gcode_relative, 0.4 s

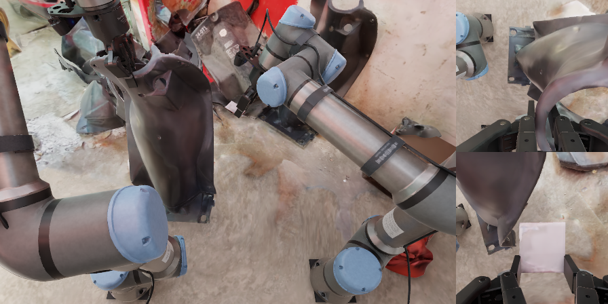R 432 -12 394, -11 39 -91, 85 -44 -29, 49. L 346 262 577, -9 -11 -99, 100 2 -10, 17. Camera -134 40 980, 57 -2 -82, 1 -100 3

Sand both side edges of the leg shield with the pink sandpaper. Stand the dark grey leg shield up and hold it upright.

T1 G91 G1 X2.8 Y13.0 Z8.7 A0.8 B-0.7 C2.9 S38.0
T2 G91 G1 X-3.0 Y12.9 Z-5.1 A-0.1 B0.4 C-1.2 S0.3
